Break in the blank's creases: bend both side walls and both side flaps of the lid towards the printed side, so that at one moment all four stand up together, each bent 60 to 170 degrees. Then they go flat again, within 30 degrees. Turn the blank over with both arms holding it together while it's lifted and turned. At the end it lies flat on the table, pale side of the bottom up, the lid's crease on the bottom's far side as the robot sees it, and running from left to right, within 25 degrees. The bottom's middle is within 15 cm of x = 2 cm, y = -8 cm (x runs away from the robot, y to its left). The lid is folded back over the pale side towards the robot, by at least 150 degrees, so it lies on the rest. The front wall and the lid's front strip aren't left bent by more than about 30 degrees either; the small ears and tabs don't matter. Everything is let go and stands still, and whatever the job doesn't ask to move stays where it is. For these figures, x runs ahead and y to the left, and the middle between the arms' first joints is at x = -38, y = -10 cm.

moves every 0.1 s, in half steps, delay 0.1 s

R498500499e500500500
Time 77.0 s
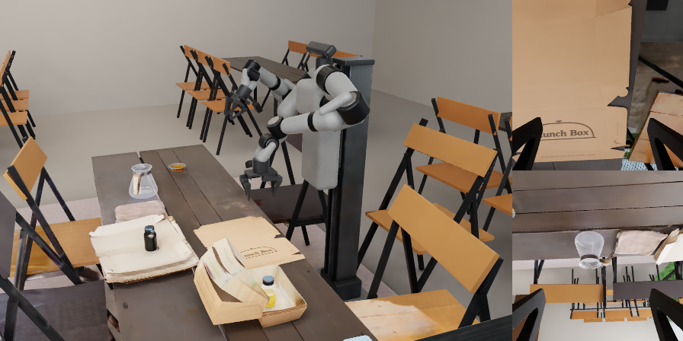C520 R468628761446582480532498405087e538622828 L502675656501600498594500535089e571587624

R494500500494504498500e498502499 L496500500
R487500495488508493500e494506500 L496500500
R477498493482512491500e490506498
R471494491478516490500e488508498
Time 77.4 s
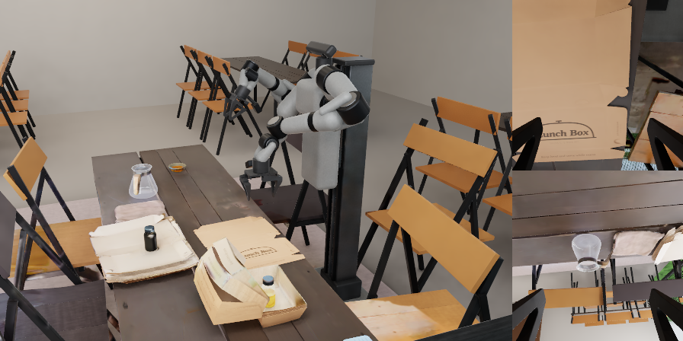C520 R467629759449583477530492405087e537622828 L502675656501600498594500535089e571587624

R466492489473518488500e484510496
R458490486467520485500e481512495
R452488484464522482500e478514496
R449488483463524480500e474514495
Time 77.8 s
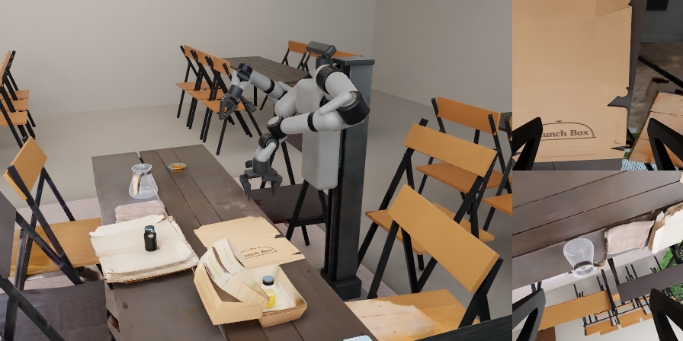C520 R460629755456583465517470406087e533624827 L502675656501600498594500535089e571587624

R446486480461524479500e473514492
R443488476461524479500e471514491
R440488473460526476500e467514490
R439490469460526474500e466512487
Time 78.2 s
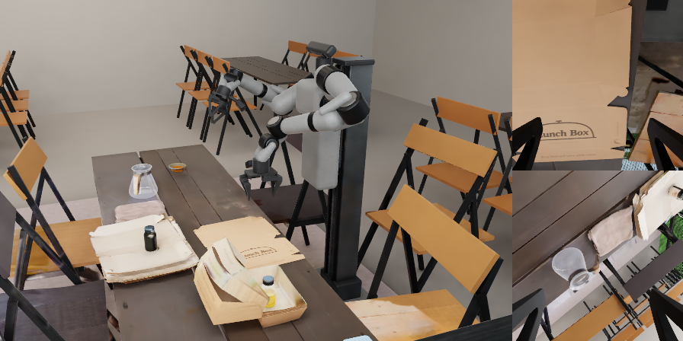C520 R450628749465578449495444417087e527627825 L502675656501600498594500535089e571587624

R440492467462524475500e464510487
R443494464465524474500e463510484
R444498462467524473500e461508483
R450500458472522472500e462506481
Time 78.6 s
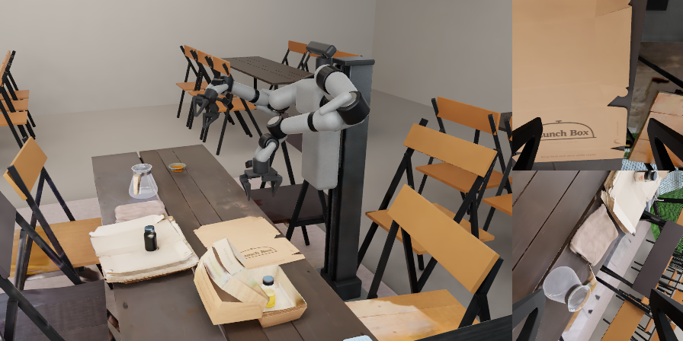C520 R440629741471570435469429437087e520629823 L502675656501600498594500535089e571587624

R454504457476520474500e462504481
R460506453478518474500e465502480
R466510455481516476500e467500481
R472512455485516477500e468498482
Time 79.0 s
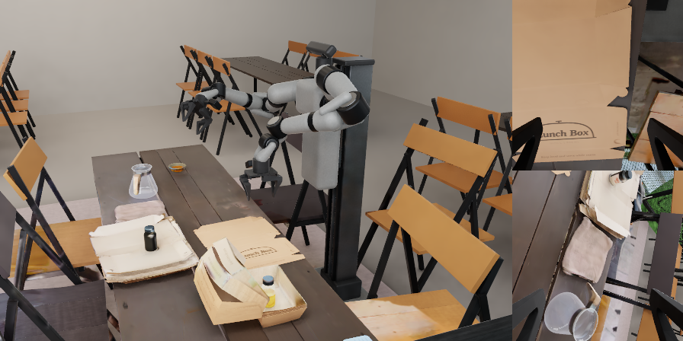C520 R433632730477564426447429455087e512629819 L502675656501600498594500535089e571587624

R478514457489514479500e471496481
R483516459493512480500e473496481
R486516465496510483500e477496483
R490512471497508486500e480496486
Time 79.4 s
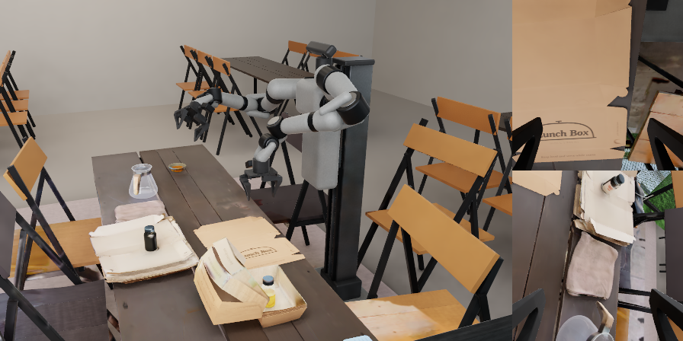C520 R430637721482562424432436464087e507628816 L502675656501600498594500535089e571587624

R491510478498508489500e485498488
R493508485498508493500e490498492
R495506492500504496500e495500496
R494504498e497500497
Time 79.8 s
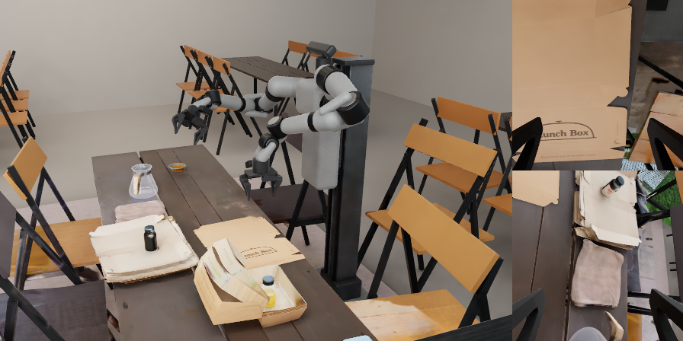C520 R430639716483562423426441468087e504628814 L502675656501600498594500535089e571587624

R492500504
R493502506
R496504505
R496504505
R497502503
R497502503
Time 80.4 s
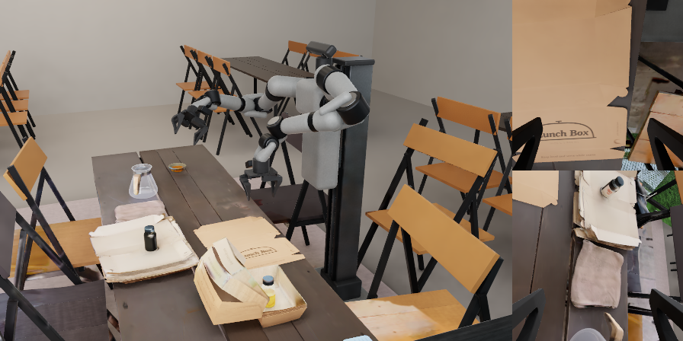C520 R429639715483562423426441468087e504628813 L502675656501600498594500535089e571587624

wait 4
R518512485505502498500 L484508485500500500491
R537526471512504496500 L471516470500500500491
R566538450517500496500 L455524455502498501481
R570540445520502497500 L447528452502500501486
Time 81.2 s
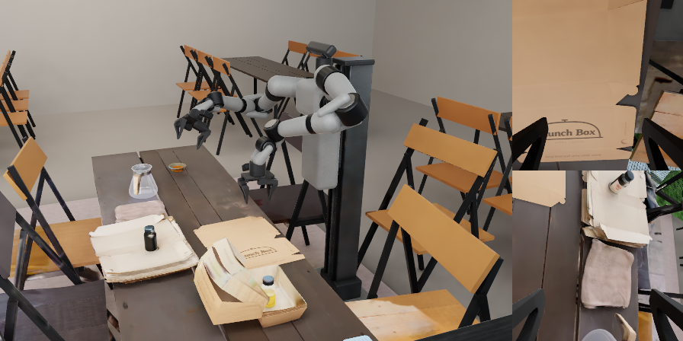C520 R434644712484567428423446466087e503628813 L498677651500600498593501536076e569589624

R572540444523504496500 L447532452503500499480
R570536443523504496500e467478473 L452530458503500499487
R571532441520504497500e462480460 L453526461502500501482
R567528440520504499500 L456524464502500501489
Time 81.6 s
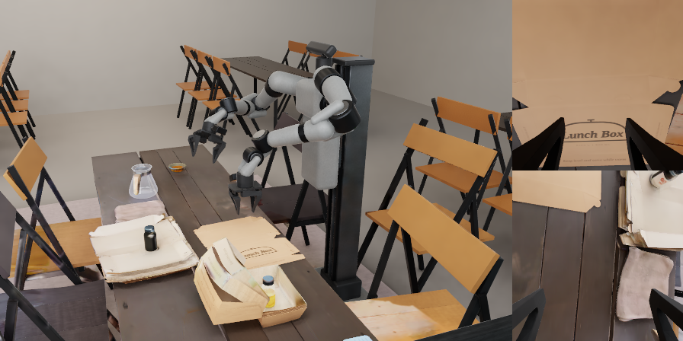C520 R450657702487581442419458460087e499626808 L488683641500600499593500538048e564594624

R564528437520504499500 L461524468503502499485e471518504
R569532436521502495500 L463522469501502498491e470516506
R566534439521504495500 L464514471500500500487
R568534438521504495500e458486401 L462510475502502501492
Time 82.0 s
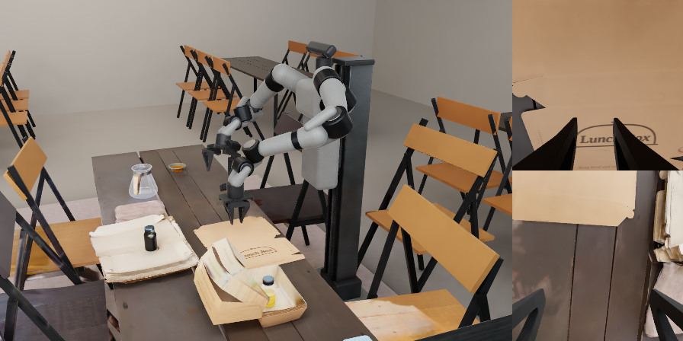C520 R465666690488589457416468457087e491625794 L481689633501600499592499539028e559598625

R569536436521502495500e462486392 L466510477502502501490
R570536434521502495500 L476516478500500500494
R572536433519502494500 L482514487503502499492
R577538433520502493500 L482510487502502501495
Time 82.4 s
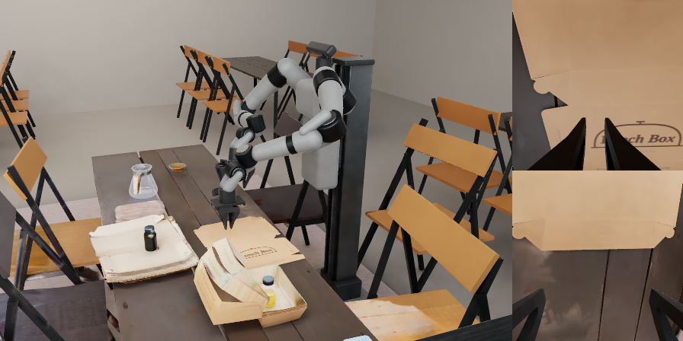C520 R479676679491596474413480456087e485624773 L475691628500600500592500539014e555601625

R576540434522502493500 L483506487
R580540434522502493500 L486506491
R575534443518502492500 L489502494
R566530450515502493500 L491500495
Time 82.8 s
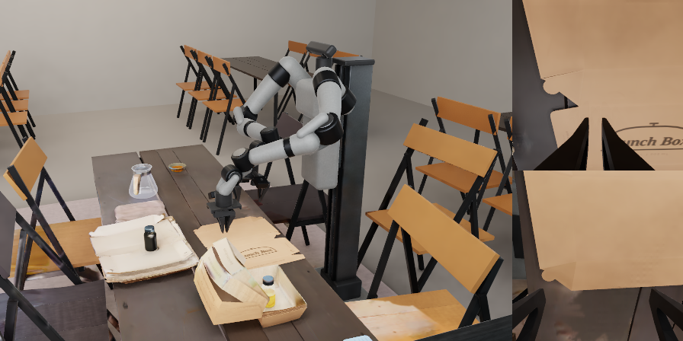C520 R494686668496599490411492456087e487625749 L472693626500600500592500539011e553603626

R542518462511502498500 L495498496
R529512468509502499500
R519506477
R517506489504500500500
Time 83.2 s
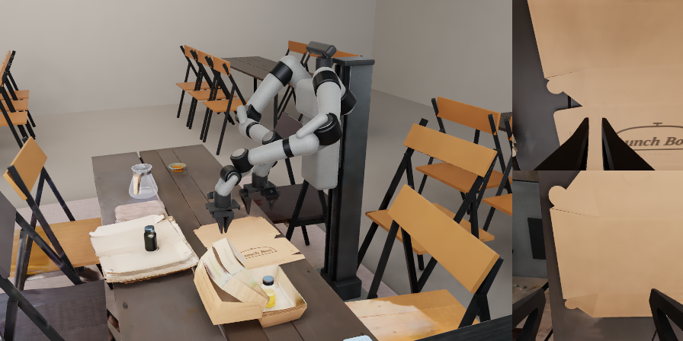C520 R502691661499600498410498457087e490621735 L471693625500600500592500539011e552604626

R508504496
hold
hold
hold
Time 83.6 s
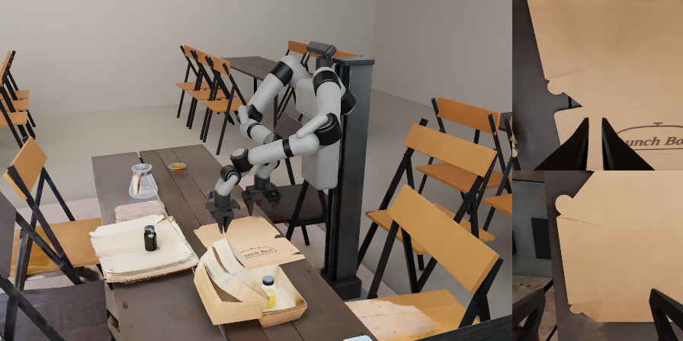C520 R503692660500600500409500457087e491620732 L471693625500600500592500539011e552604626

hold
hold
hold
hold
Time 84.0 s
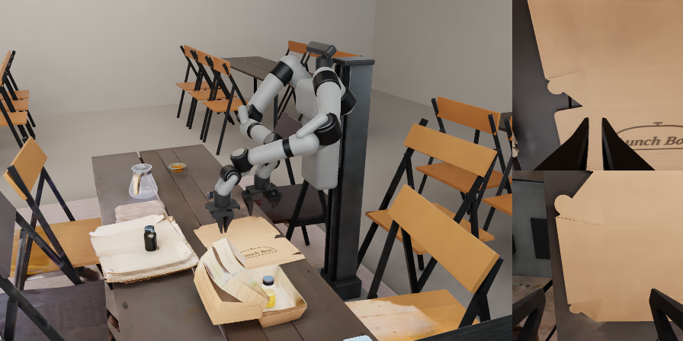C520 R503691660500600500410500457087e491621732 L471693625500600500592500538011e552604626

hold
R502524501 L496522509
R504544501 L493538519
R504538500 L495536524
R505532498 L493530523
R505530493 L493526512
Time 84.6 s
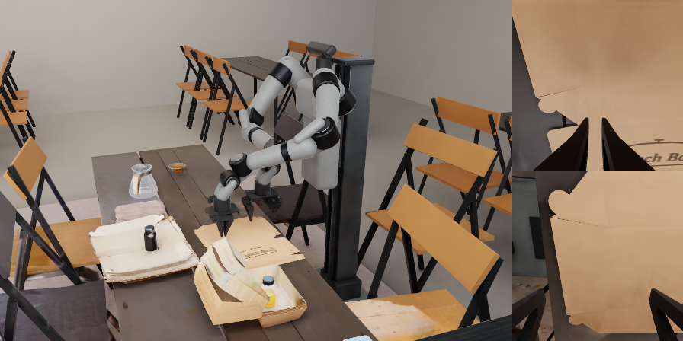C520 R503698661499600501409500458087e492624732 L471698628501600501593499538011e550608627

R503530497 L493526512
R507526498 L494526515
R502514494 L496516509
R502512494e499494497 L497512503
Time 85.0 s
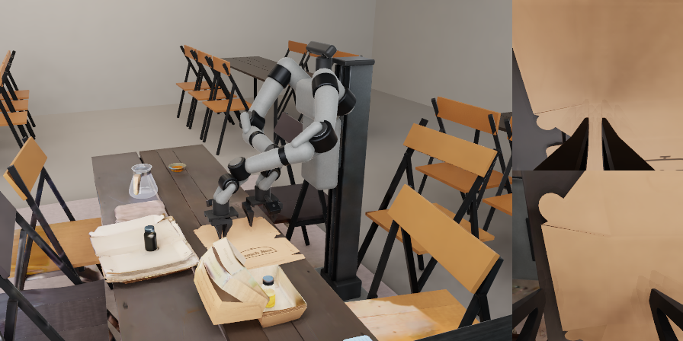C520 R504703661499600501409499458087e494626732 L470702630501600501593499538011e549610628

R502514494e499492497 L498514499
R501514498 L497516501
R498508495 L499514504
R501508496 L497510503
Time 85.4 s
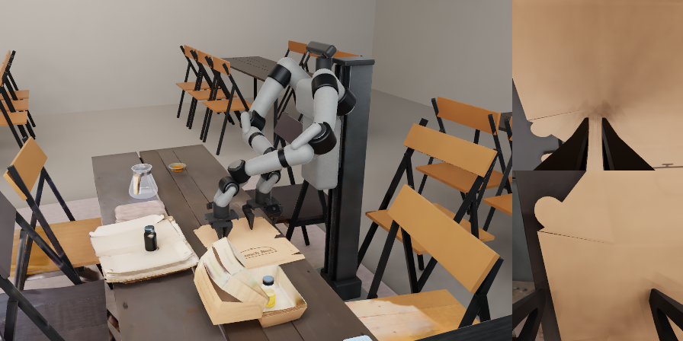C520 R504705661499600501409500458087e494626732 L470705630501600501592499539011e548612629

R504510495 L497510503
R501512496 L497510503
R501508496 L496506505
R503508497e498494499 L496504505
